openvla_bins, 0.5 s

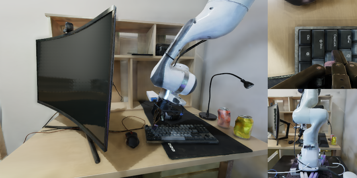R 110 207 577, -34 92 17, 2 -18 98, 0. Camera 367, 1 -98 -18

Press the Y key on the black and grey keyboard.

157 126 134 129 128 128 0
